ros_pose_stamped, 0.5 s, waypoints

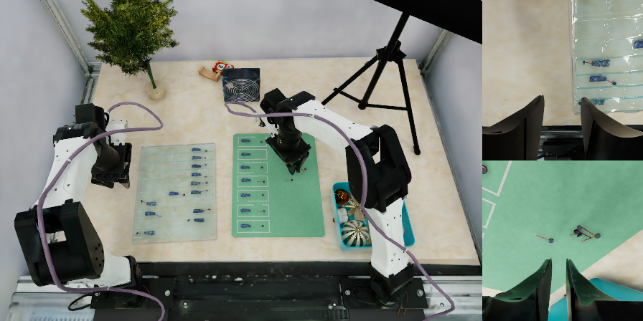R 326 -105 52, 6 -1 -100, 56 -83 3, 14. L 258 352 112, 24 -1 -97, -1 -100 1, 40. Camera -155 16 959, 49 2 -87, 0 -100 -2
right_pose: {position: {x: 0.3263, y: -0.1054, z: 0.0519}, orientation: {x: 0.956, y: 0.291, z: 0.026, w: 0.010}}
right_gripper: {position: 0.0141}
left_pose: {position: {x: 0.2577, y: 0.3516, z: 0.1122}, orientation: {x: 0.992, y: -0.002, z: 0.123, w: 0.003}}
left_gripper: {position: 0.0396}

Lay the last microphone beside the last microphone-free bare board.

right_pose: {position: {x: 0.3171, y: -0.1002, z: 0.0576}, orientation: {x: 0.861, y: 0.508, z: 0.013, w: -0.009}}
right_gripper: {position: 0.0139}
left_pose: {position: {x: 0.2575, y: 0.3515, z: 0.1122}, orientation: {x: 0.992, y: -0.002, z: 0.123, w: 0.003}}
left_gripper: {position: 0.0391}
